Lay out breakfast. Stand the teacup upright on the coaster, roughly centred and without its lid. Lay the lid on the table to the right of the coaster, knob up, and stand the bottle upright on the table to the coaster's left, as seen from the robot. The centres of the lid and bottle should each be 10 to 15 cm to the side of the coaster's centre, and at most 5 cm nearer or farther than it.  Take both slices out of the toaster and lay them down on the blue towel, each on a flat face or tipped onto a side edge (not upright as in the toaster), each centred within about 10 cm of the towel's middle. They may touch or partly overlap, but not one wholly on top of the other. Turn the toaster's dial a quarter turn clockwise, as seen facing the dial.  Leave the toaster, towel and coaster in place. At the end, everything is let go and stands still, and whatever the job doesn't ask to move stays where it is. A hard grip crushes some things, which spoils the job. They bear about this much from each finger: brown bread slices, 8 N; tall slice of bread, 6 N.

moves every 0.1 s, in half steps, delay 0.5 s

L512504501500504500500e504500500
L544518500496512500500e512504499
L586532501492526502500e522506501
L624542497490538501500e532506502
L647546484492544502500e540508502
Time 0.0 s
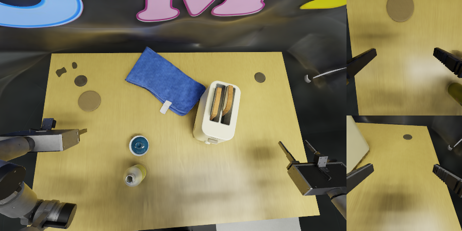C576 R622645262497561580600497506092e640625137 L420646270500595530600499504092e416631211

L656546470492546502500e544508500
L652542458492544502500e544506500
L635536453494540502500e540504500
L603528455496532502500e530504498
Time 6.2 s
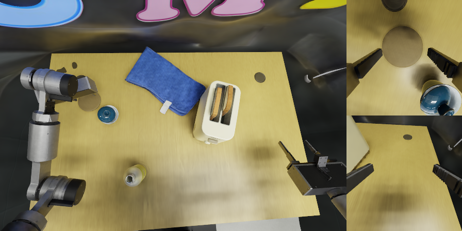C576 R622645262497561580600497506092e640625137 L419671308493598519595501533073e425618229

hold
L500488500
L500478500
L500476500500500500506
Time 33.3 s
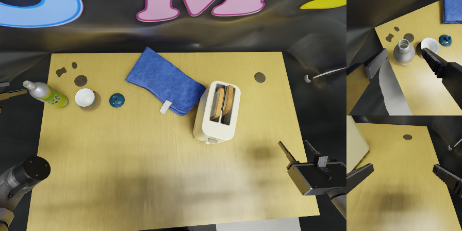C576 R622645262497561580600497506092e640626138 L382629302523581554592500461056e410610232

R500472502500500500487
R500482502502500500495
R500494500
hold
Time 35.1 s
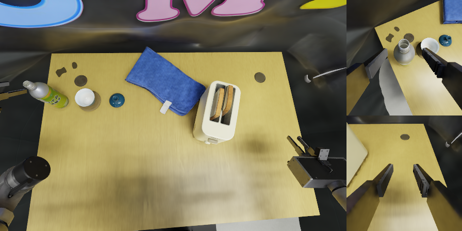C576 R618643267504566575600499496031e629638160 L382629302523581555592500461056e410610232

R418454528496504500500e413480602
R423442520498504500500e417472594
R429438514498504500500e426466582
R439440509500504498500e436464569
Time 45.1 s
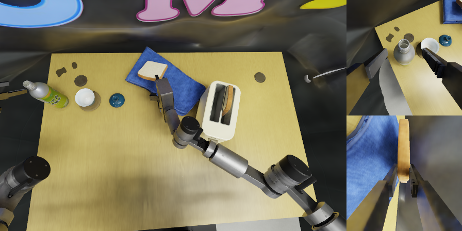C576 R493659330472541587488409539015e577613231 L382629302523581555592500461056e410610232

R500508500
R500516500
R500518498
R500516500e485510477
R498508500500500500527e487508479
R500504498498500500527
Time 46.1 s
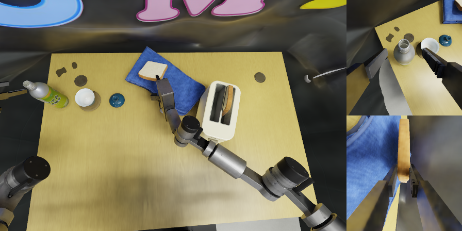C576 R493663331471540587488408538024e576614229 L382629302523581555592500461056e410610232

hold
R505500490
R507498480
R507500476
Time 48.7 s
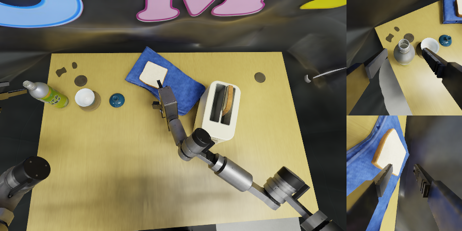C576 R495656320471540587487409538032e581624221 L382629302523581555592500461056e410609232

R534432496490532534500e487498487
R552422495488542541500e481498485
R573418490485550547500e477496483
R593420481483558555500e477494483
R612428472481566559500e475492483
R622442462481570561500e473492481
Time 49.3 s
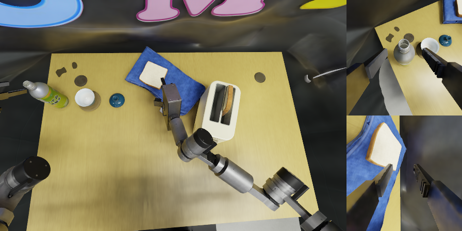C576 R501647321479541589507410543032e580623220 L382629302523581555592500461056e410609232

R627460449481572561500e475492481
R626480437479570559500e479494481
R614494430479566555500e481492483
R596506429481562547500e483492485
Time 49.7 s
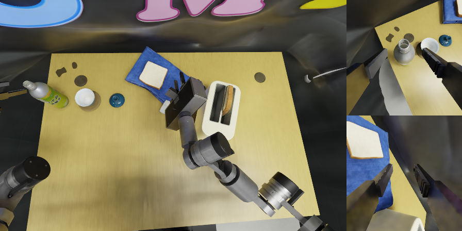C576 R520631317500548588559429539032e575622216 L382629302523581555592500461056e410609232

R574512434482552539500e485492487
R551510447486538529500e488494491
R530506468493522518500e494498494
R511504487498508506500e498500498
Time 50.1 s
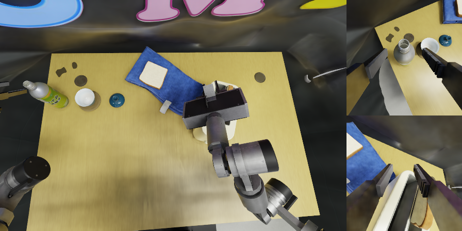C576 R546625304518565574594467505032e571621213 L382629302523581555592500461056e410609232

hold
hold
hold
hold
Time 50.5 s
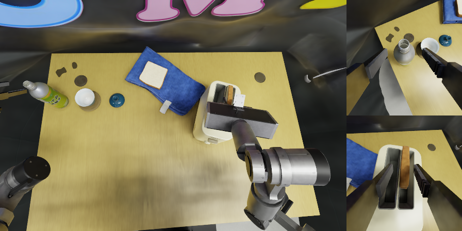C576 R558627294522576561597488479032e568620211 L382629302523581555592500461056e410609232

R500510506500502500495
R499520510500504502495
R503524510
R505524510e523512511
R505524510e525514513
R505522512
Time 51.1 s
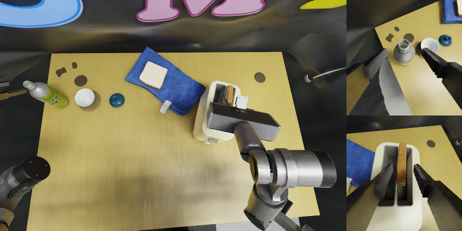C576 R558627294523576561597489477030e569620210 L382629302523581555592500461056e410609232

R503518510
R506516508
R504510504500500500495
R500504502500500500495
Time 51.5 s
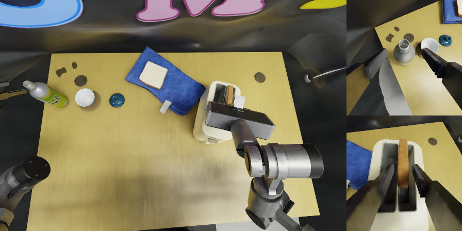C576 R559633295523576560597490476028e571622210 L382629302523581555592500461056e410609232

R500500500500500500495
R500500500500500500495
R500500500500500500495
R500500500500500500495
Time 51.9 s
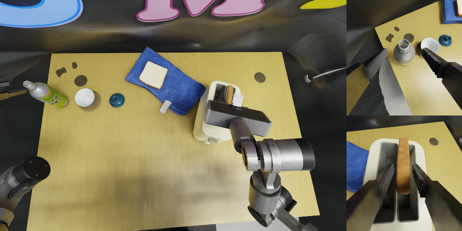C576 R559635297523576561597490476026e573623211 L382629302523581555592500461056e410609232

R500500500500500500495
R500500500500500500495
hold
hold
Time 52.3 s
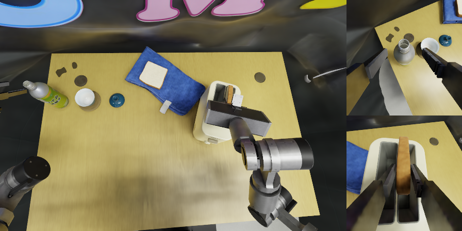C576 R559635297523576561597490476021e573623211 L382629302523581555592500461056e410609232

hold
hold
R500496500500500500495
R500494500500500500495
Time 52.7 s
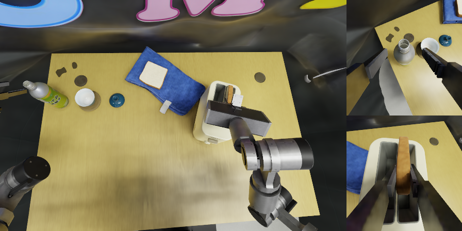C576 R559635297523576561597490476016e573623211 L382629302523581555592500461056e410609232

R498486500500500500495
R496478500500500500509e503490522
R496474502e503488526
R498472502
R498472502
R498474502
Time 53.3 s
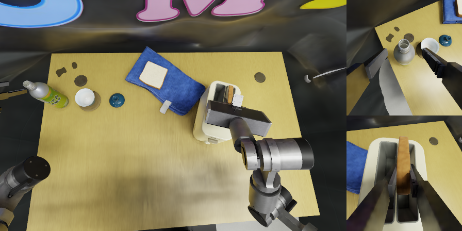C576 R560634297523576560597489476015e573622212 L382629302523581555592500461056e410609232

R496474502
R496474500
R498474500e503486524
R500474500e507486526
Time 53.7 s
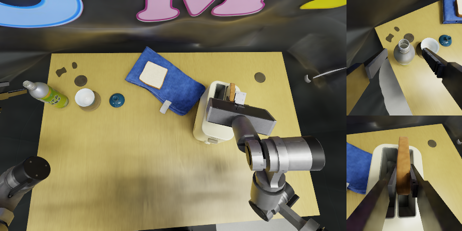C576 R559629298523576560597490476016e572620216 L382629302523581555592500461056e410609232

R498472502
R500472502
R500474500
R500474500
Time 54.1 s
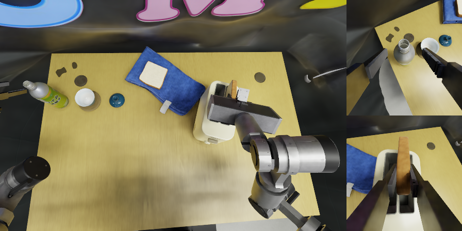C576 R558624297523576560597490476016e571617219 L382629302523581555592500461056e410609232

R500474500
R500472500
R500484500
R500496500
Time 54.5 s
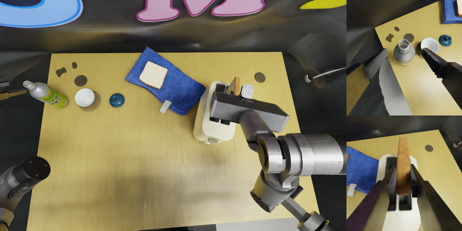C576 R558618298523576561597490476016e571614223 L382629302523581555592500461056e410609232

hold
hold
R489498509502490492500e502500502
R462494532507468472500e506504502
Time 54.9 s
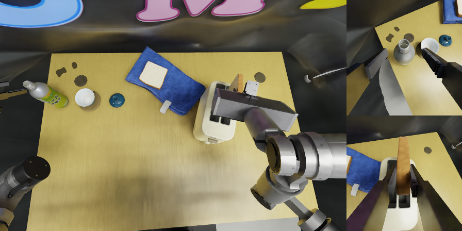C576 R558613298523576561597490476016e570611225 L382629302523581555592500461056e410609232

R425494556515444449500e510506505
R390506566518428431500e514508507
R373526561516420419500e518508509
R373548551512422417500e519508511
R390564540510432424500e517508511
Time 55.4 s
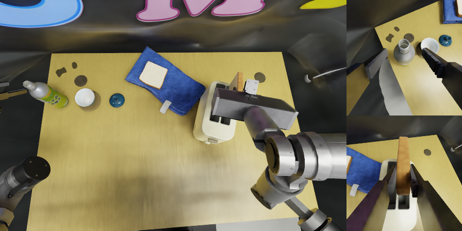C576 R552613302523570567597476492016e571612226 L382629302523581555592500461056e410609232

R418564528507448440500e516508509
R453546516504468462500e512504505
R484518505503488486500e506502502
hold
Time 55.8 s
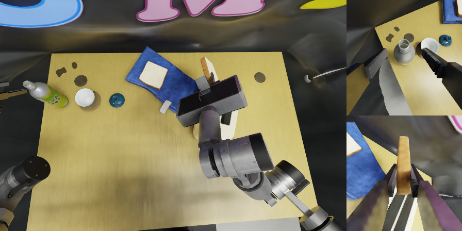C576 R529618313515552584566431531016e573613227 L382629302523581555592500461056e410609232

hold
hold
hold
R492514504500496496500e500500500
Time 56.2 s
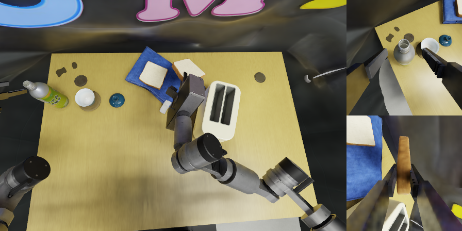C576 R518628317507546588533415541016e575614228 L382629302523581555592500461056e410609232

R471548512503488486500e498504496
R453590520505478476500e497508490
R449620519505472472500e499510488
R459628518503470472500e499510488
R475612515501474474500e499508490
R490572507501484484500e498504494
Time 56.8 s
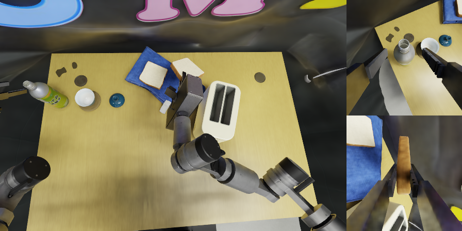C576 R516631319506543590527413540016e576615228 L382629302523581555592500461056e410609232

R496528502500494494500e498502498
R498506500
hold
hold
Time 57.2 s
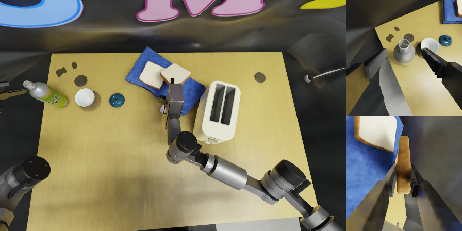C576 R508657323496542591501409542016e576616226 L382629302523581555592500461056e410609232

hold
hold
R500508500
R500516500
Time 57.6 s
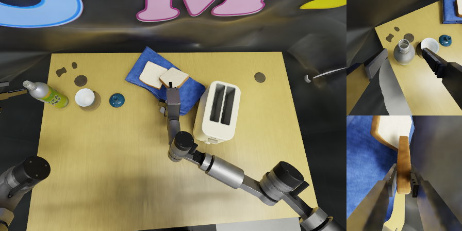C576 R507661323495542591498409542016e575617225 L382629302523581555592500461056e410609232

R500518500
R500514500e487510473
R500508500500500500527e491510476
R500506496500500500527
R500502498500500500518
R500500500500500500505
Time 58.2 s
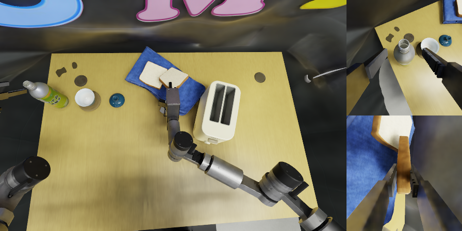C576 R507662323495541591498409541016e575617224 L382629302523581555592500461056e410609232

hold
hold
hold
R501500490
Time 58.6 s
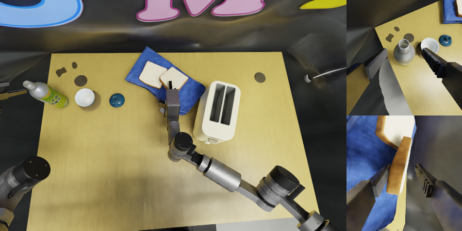C576 R507664323495541591497409541043e574618222 L382629302523581555592500461056e410609232

R501498480
R501498476
R503500476e501520472
R503500486e497516472
R501502486
R501498484
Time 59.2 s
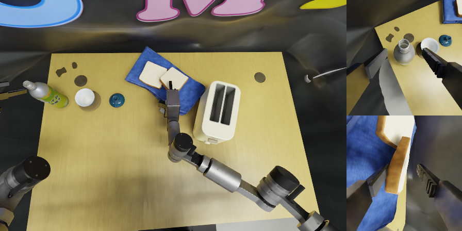C576 R507663321495541591498409541043e574619221 L382629302523581555592500461056e410609232

R501500484
R501496484
R501490482
R501484488
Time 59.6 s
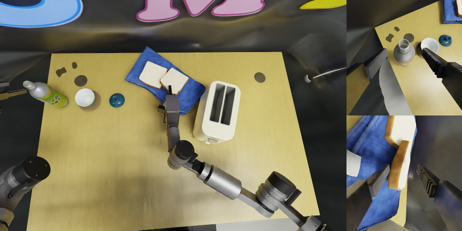C576 R507663317495541591497409540043e575622217 L382629302523581555592500461056e410609232

R500480494e499506486
R500476498e497504488
R500478498
R500486500
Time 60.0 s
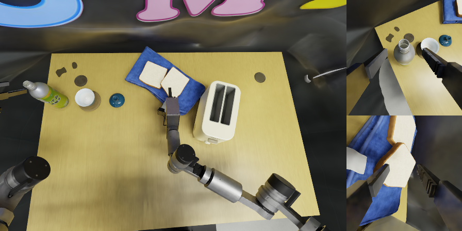C576 R507661313494541591498409541043e575624215 L382629302523581555592500461056e410609232

hold
hold
hold
R502504494498502504500e498500498
